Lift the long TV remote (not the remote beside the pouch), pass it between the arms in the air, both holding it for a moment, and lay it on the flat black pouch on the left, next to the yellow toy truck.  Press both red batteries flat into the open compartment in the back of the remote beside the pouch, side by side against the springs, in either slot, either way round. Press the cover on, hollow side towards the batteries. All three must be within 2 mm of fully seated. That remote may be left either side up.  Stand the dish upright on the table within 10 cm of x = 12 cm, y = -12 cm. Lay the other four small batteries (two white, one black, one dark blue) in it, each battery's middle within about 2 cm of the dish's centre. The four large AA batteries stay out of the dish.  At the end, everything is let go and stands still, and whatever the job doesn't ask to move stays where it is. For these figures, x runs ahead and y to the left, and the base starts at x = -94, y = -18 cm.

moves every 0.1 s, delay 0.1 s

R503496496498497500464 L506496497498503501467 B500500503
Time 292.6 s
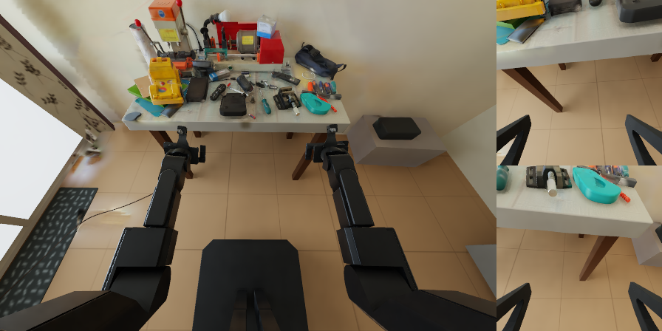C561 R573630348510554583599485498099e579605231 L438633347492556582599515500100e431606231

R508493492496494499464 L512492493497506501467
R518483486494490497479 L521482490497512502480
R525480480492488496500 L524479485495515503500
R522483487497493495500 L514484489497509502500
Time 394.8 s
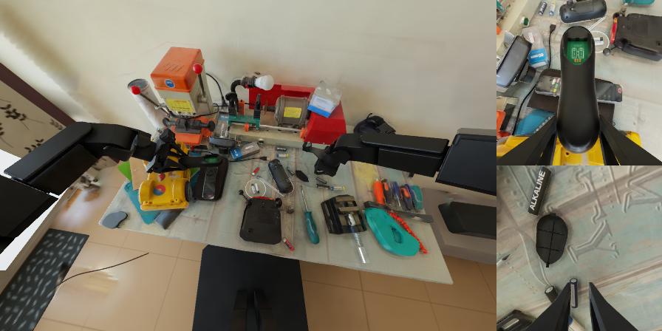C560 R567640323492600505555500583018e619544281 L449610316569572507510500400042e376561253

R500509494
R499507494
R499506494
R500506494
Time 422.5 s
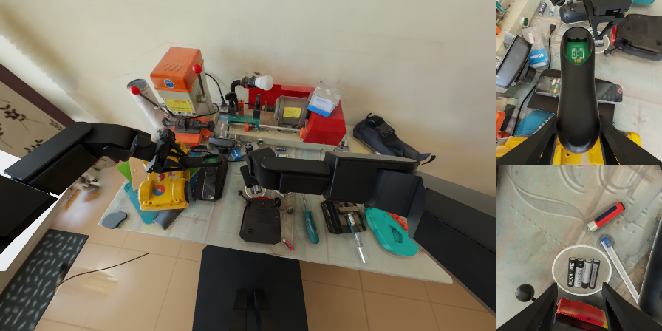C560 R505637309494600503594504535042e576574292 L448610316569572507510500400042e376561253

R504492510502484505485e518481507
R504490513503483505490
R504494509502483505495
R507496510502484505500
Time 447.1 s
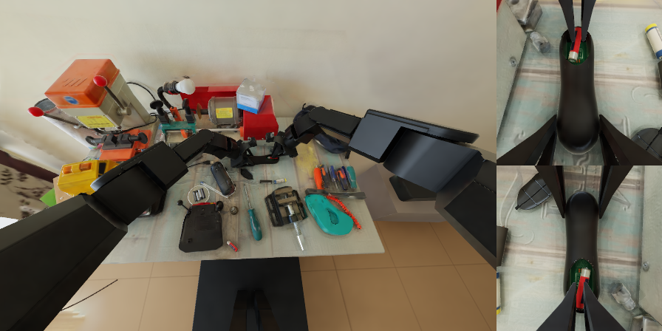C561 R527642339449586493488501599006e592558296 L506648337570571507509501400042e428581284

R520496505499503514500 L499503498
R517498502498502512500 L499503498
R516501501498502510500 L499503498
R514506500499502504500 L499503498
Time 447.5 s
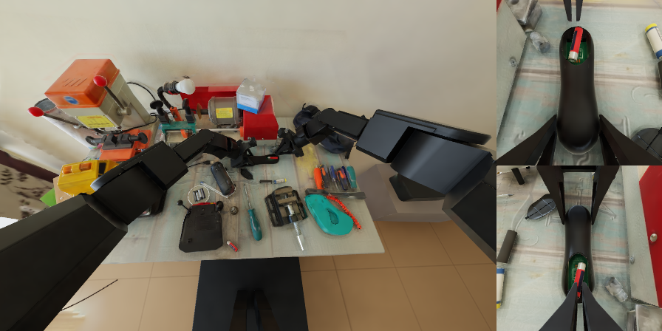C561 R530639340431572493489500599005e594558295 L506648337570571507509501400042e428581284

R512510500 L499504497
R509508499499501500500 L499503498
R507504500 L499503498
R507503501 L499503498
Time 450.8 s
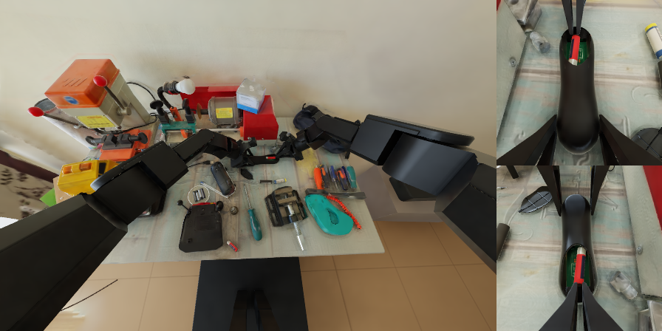C561 R531645340429570493492501600005e591560296 L506648337570571507509501400042e428581284

R492499500 L499503498
R492499500 L499503498
R491499500 L499504498
R492499500 L499504498
R492499500 L499503498
R492499500 L499503498
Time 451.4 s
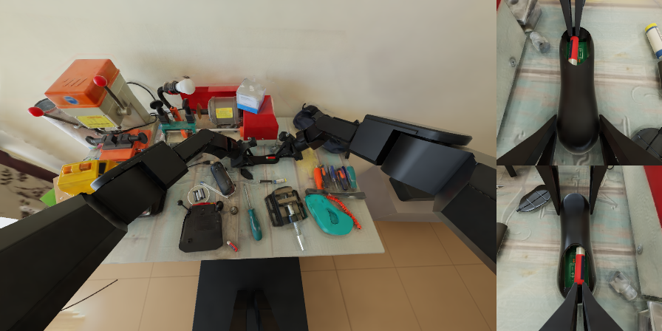C561 R531645340429570493492501600005e590560296 L506648337570571507509501400042e428581284

R492499499 L499503498
R492499499 L499503498
R493499500 L499503498
R493499500 L499503498
R493499500 L499503498
R492499501 L499504498
R492499501 L499503498
R492499502 L499503498
R492499503 L499503498
R492500502 L499504498
R492501502 L499504498
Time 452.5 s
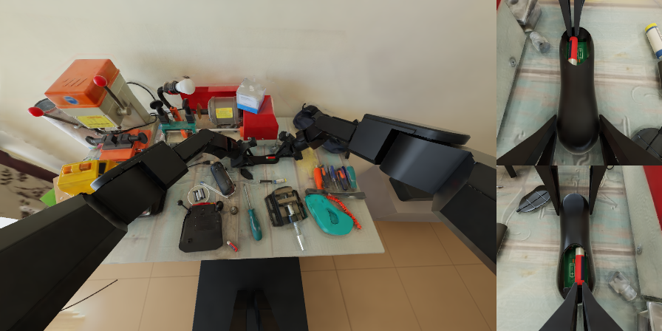C561 R531645341429570493492502600005e589560297 L506648337570571507509501400042e428581284

R494501501 L499503498
R494500501 L499504498
R493500501 L499503498
R493500501 L499504497
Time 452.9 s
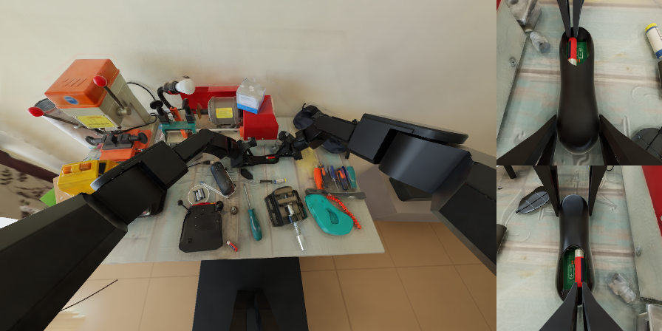C561 R530645341429570493492502600005e589560297 L506648337570571507509501400042e428581284

R493500501 L499503498
R493500501 L499504498
R493500501 L499503498
R493500501 L499503498
R494500501 L499503498
R494500501 L499503498
R493500501 L499503498
R494500501 L499503498
R493500501 L499503498
R493501502 L499503498
R493501503 L499503498
R493501503 L499503498
R493501502 L499503498
R493501502 L499503497
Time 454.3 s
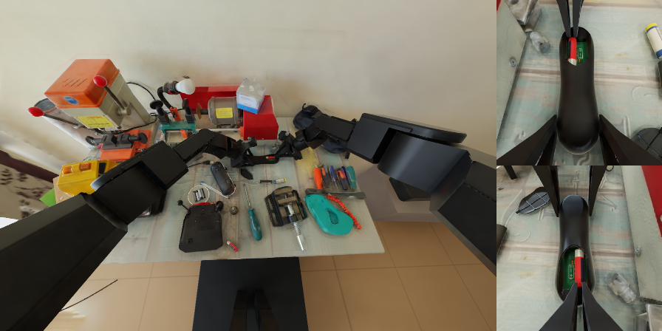C561 R530645341429570492491502600005e588560297 L506648337570571507509501400042e428581284

R493501502 L499504497
R495500502 L499503497
R497499502 L499503497
R498497501 L499503497
R500497501 L499503497
R502494502 L499503497
R503490503 L499503497
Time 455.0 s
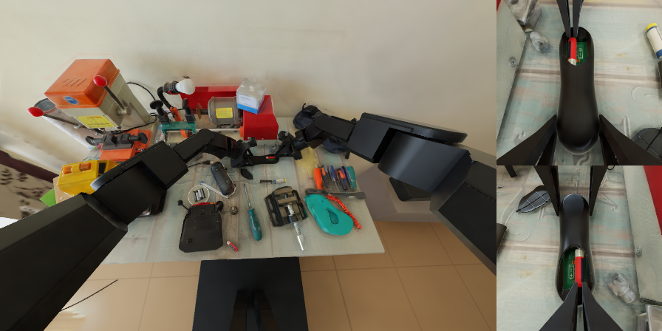C561 R530645341430571492491502600005e588559297 L506648337570571507509501400042e428581284

R503488503 L499503497
R501486503 L499503497
R502488504 L499503497
R505491506 L499503497
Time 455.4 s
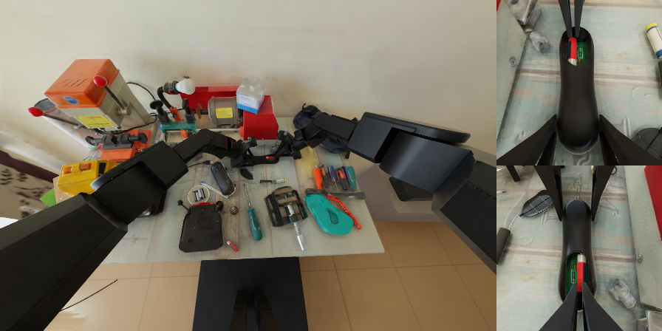C561 R529643340430571491489502599005e589559297 L506648337570571507509501400042e428581284

R508494506 L499503497
R508494506 L499503498
R508494506 L499504497
R506495505 L499503497
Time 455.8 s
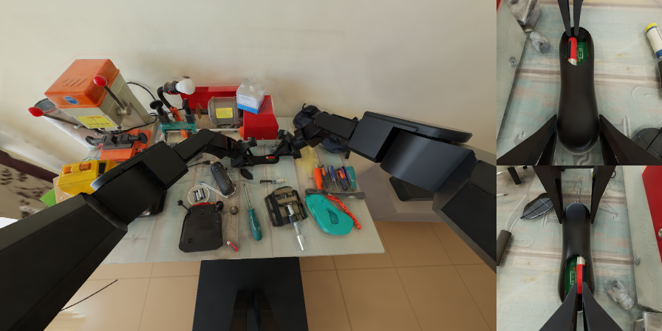C561 R529642341429570492490501599005e589559297 L506648337570571507509501400042e428581284

R503497502 L499504497
R500499500 L499503497
L499503497
L499504497
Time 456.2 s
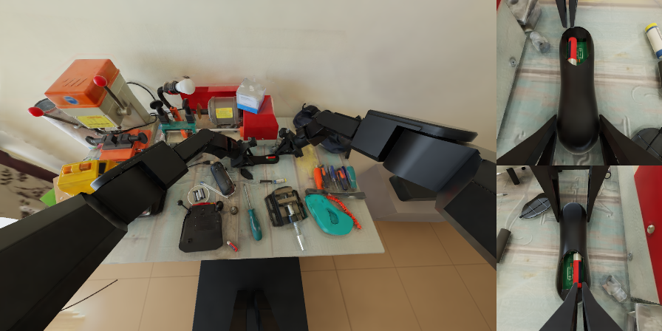C561 R530641342429570493490501600005e591558297 L506648337570571507509501400042e428581284

L499503497
L499503497
L499503497
R500485500 L499503498
R500471500 L499504497
R495469490502502500524 L499503497
R487477478502505500524 L499503497
R482486464500503502514 L499503498
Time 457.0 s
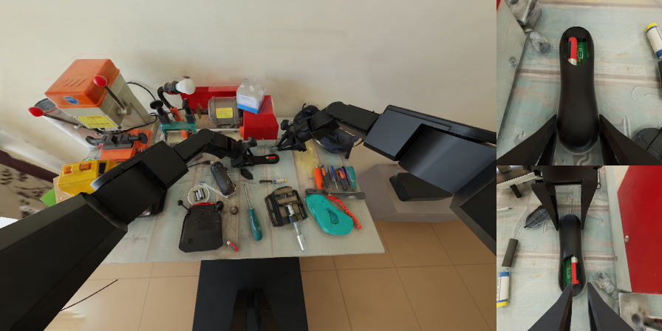C561 R531631342431572498497500600021e599556293 L507648337570571507509501400042e428581284

R479500454498502501500 L499504497
R478501456499504500500 L499503497
R478500456499504501500 L499503497
R484501466 L499503497
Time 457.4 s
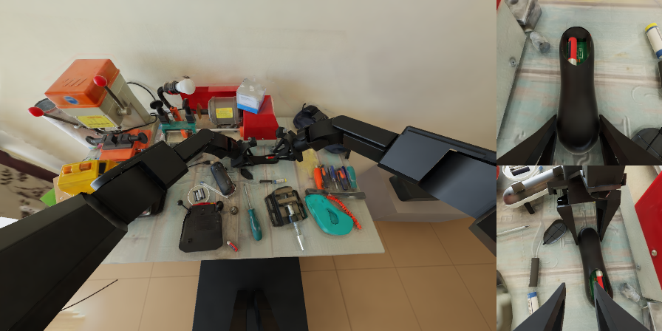C561 R525629330432573504506500600028e609562283 L507648337570571507509501400042e428581284

R485501467498502501500e507517480 L499503497
R484502468499507499500e507520476 L499504497
R479502455498506502500 L499503497
R484502462498501502500 L499503497
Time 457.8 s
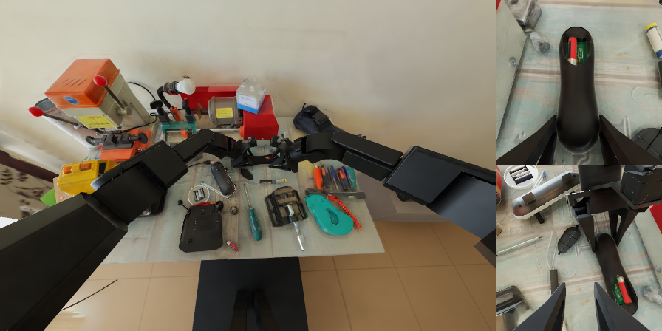C560 R520629325434574510514499599028e613567282 L507648342570571508510501401042e429581287

R485499467499502501500 L499503497
R487500470499507499500 L499503497
R481501456498505501500 L499503497
R484503463 L499503497
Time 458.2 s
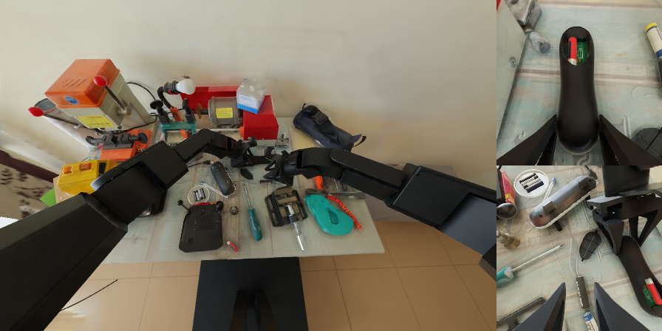C560 R516628314435574515523500597028e615572275 L507648341570571508510501401042e429581287

R484501467498502501500 L499503497
R485501468499507499500 L499503498
R477501454498506501500 L499503497
R480500463498501502500 L499503497
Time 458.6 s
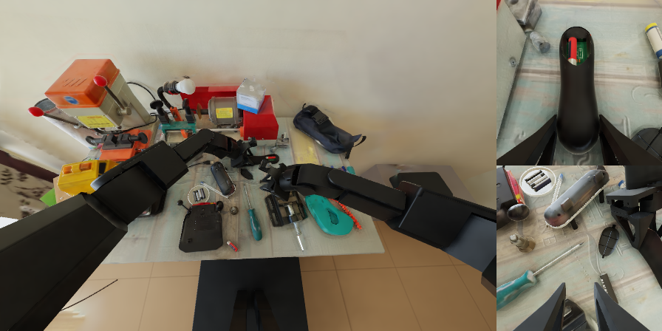C560 R513629304439576521533500595028e615578268 L507648341570571508510501401042e429581287

R477498466498501502500 L499503497
R479498468500506500500e484526476 L499503497
R473499453498506502500e481532467 L499504497
R475498462496503504500 L499503497
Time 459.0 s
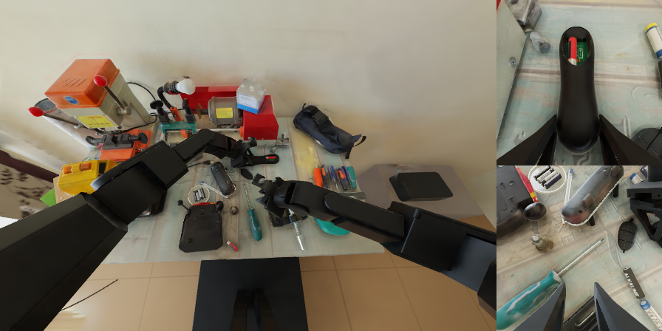C560 R509630293443578527540498592028e612584261 L507648341570571508510501401042e429581287

R478496469498502503500 L499503498
R482498471500506500500 L499504497
R474499454497506502500 L499503498
R475498460496502504500 L499503497
